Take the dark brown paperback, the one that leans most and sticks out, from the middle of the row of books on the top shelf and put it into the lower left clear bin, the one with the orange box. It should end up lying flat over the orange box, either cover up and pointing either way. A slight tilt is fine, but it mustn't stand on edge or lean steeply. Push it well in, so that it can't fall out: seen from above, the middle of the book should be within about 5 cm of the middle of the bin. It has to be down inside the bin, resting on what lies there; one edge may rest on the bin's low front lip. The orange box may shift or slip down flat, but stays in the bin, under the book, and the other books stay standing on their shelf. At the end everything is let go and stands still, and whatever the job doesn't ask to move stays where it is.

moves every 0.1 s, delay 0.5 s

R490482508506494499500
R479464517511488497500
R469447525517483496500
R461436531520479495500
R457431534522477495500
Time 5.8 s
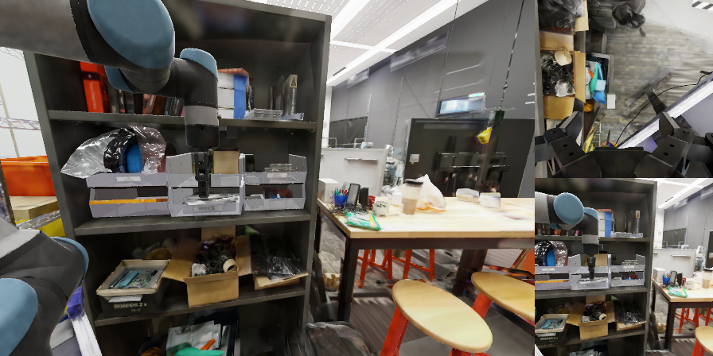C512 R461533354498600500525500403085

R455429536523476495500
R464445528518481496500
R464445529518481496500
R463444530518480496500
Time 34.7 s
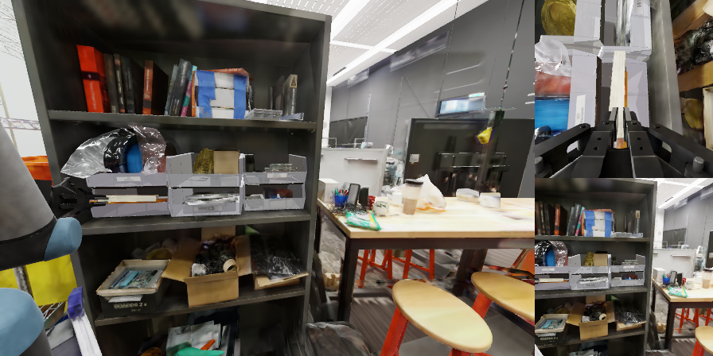C512 R374545376527530592503595468008

R490507524500495502500
R490506524500495502500
R490506524500495502500
R490506525500495502500
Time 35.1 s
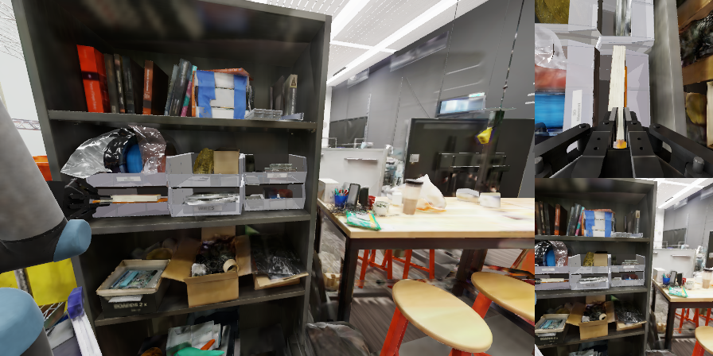C512 R372547380522530593503595468008

R490506525501495502500
R490506525501494502500
R490506525501494502500
R490506524500494501500
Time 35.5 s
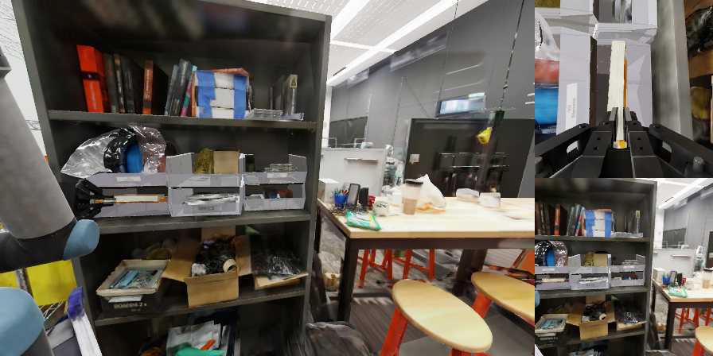C512 R370549385518531593503595468008

R490505524500495501500
R490505524500495501500
R490504525500495502500
R490504525500495502500
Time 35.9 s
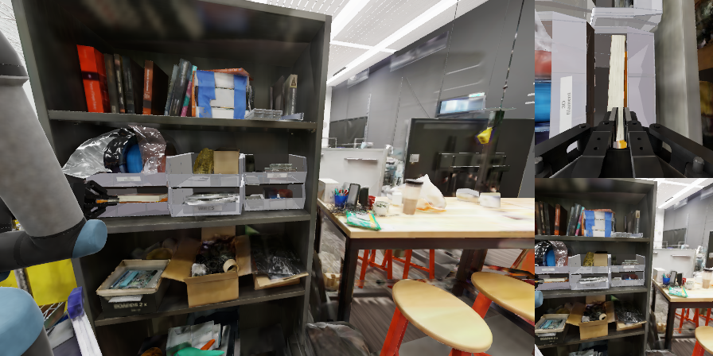C512 R368551391514531594503595468008

R490504525500495502500
R490504525500495502500
R490504525500495502500
R490504525500494502500
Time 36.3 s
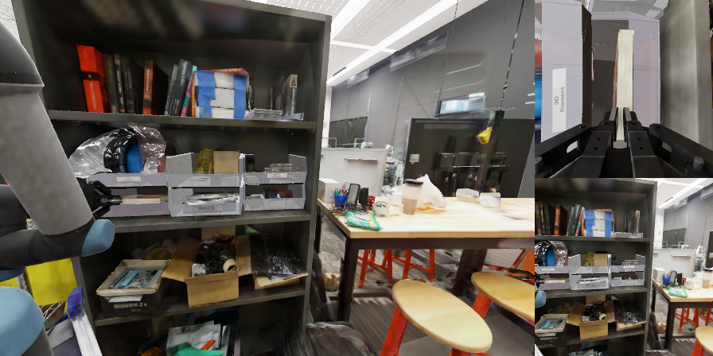C512 R366552396510531595503595468008

R492503520500496501500
R494502515500497501500
R496501509
R498501506
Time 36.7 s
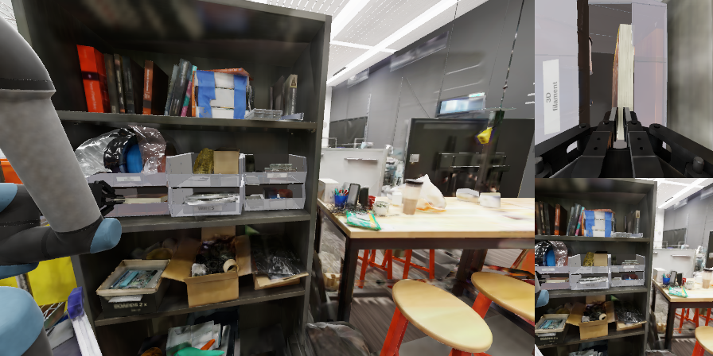C512 R364553402506532595503595468008

R506486485
R514472466
R522458447500499500540
R527450435500499500540
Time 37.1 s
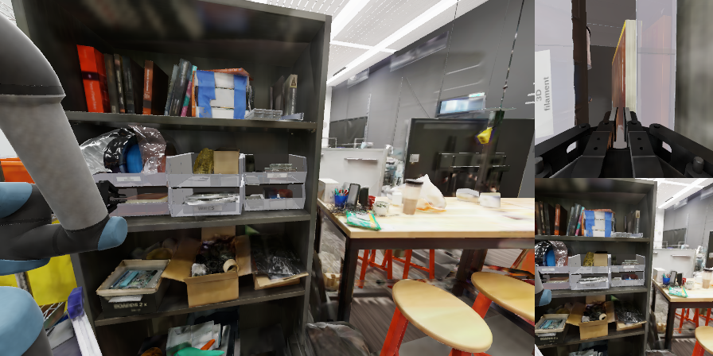C512 R362554406502532595503595468008

R522459446501499500540
R515472461501500500540
R509485477501500500540
R504492488500500500532
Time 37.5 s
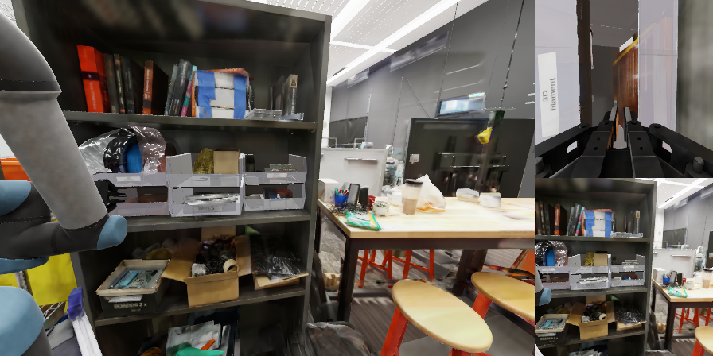C512 R364550402502532595503595468008

R502496494500500500518
R501498497500500500512
R501499498500500500509
hold
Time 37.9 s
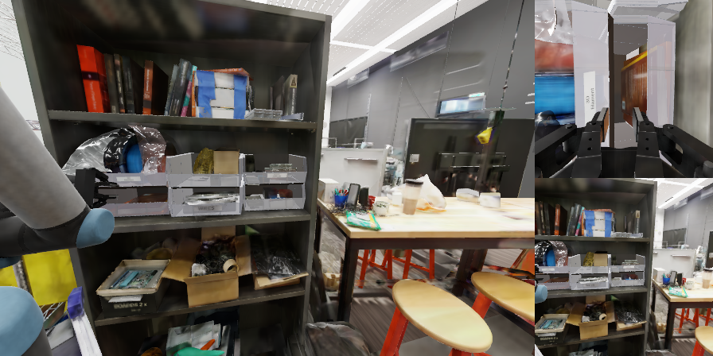C512 R369541390502531595503595469041

hold
hold
hold
hold
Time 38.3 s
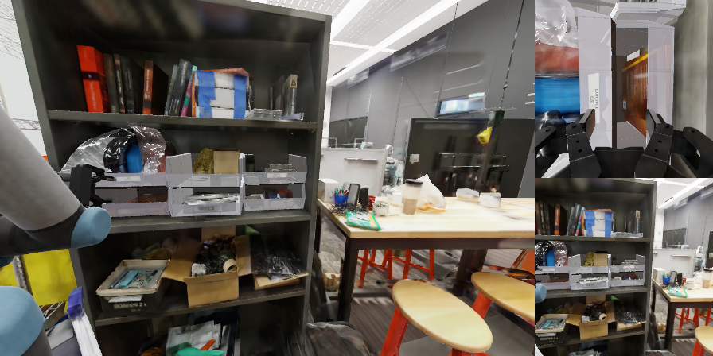C512 R369540388502531595503595469060

hold
hold
hold
hold
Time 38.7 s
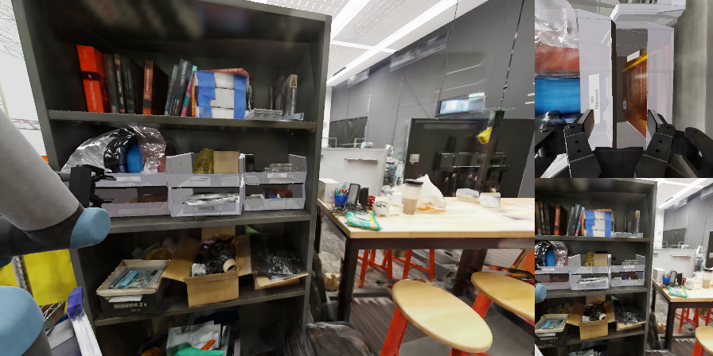C512 R370540388502531595503595469059

hold
hold
hold
hold
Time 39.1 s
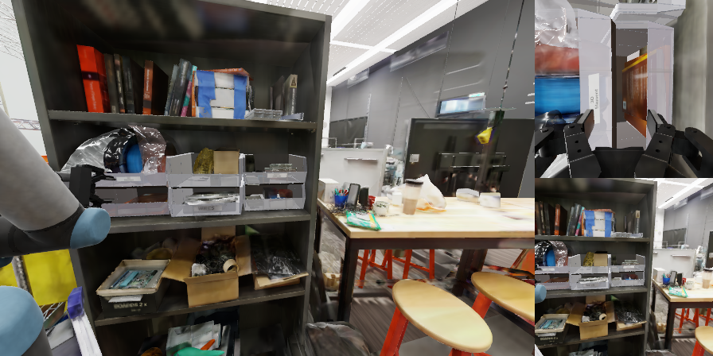C512 R369540388502531595503595468059

hold
hold
hold
hold
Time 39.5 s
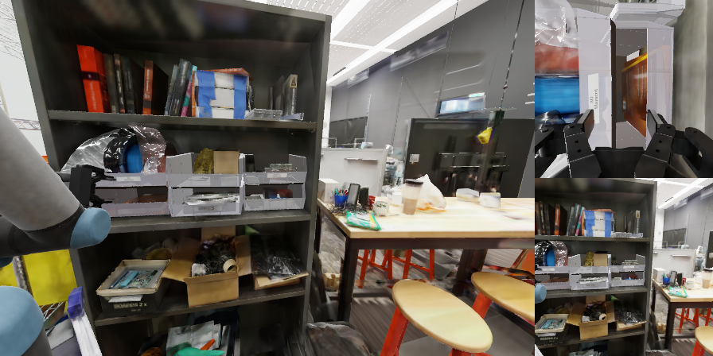C512 R369540388502532595503595468059

done
